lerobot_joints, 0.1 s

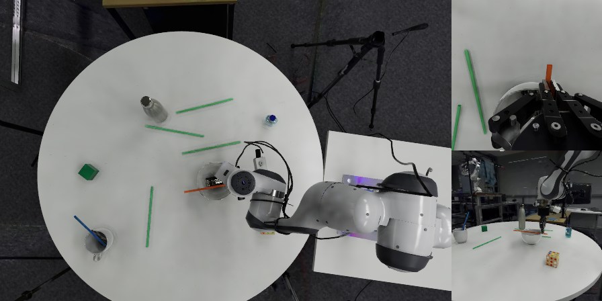R joints -2 15 -1 -134 3 149 -23, 521 -31 96, 1 0 -100, -30 95 0, 7. Camera 570 -38 1389, 1 -9 -100, -99 -14 0
{"j1.pos": -2.5, "j2.pos": 14.9, "j3.pos": -0.8, "j4.pos": -133.8, "j5.pos": 3.1, "j6.pos": 149.0, "j7.pos": -23.0, "grip.pos": 8}

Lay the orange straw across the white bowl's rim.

{"j1.pos": -2.1, "j2.pos": 13.9, "j3.pos": -1.2, "j4.pos": -134.8, "j5.pos": 2.0, "j6.pos": 148.5, "j7.pos": -21.4, "grip.pos": 0}
